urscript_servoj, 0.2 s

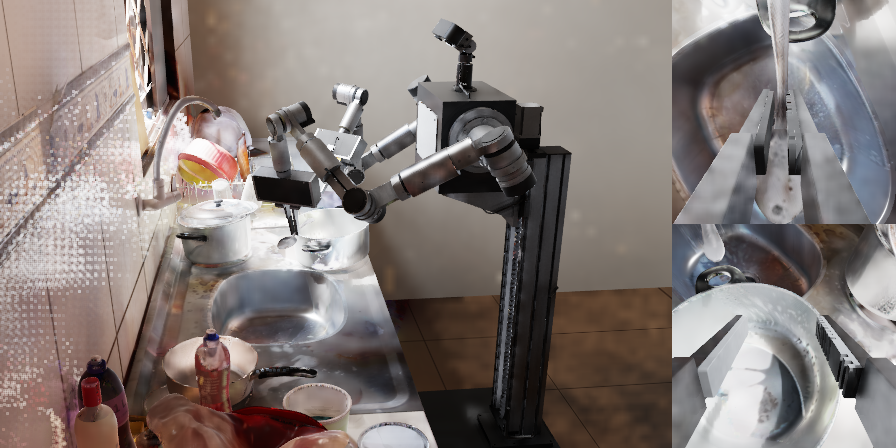R joints 145 -80 -100 -122 52 125 7, 365 -154 210, 48 47 -74, 71 -71 1, 43. L joints -149 -104 132 -71 -52 112 56, 439 70 167, -15 -28 -95, -88 47 0, 8. Camera 519 1838 828, -10 -93 -34, -99 10 0
servoj([2.5238, -1.4014, -1.7408, -2.1309, 0.9142, 2.1860, 0.1270]) # right
rq_move(137) # right
servoj([-2.5950, -1.8081, 2.3003, -1.2443, -0.9043, 1.9586, 0.9848]) # left
rq_move(233) # left

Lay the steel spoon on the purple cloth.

servoj([2.5684, -1.5028, -1.8519, -2.0068, 0.8916, 2.0997, 0.0639]) # right
servoj([-2.5834, -1.8187, 2.3062, -1.3230, -0.9226, 2.0063, 0.9303]) # left
rq_move(255) # left
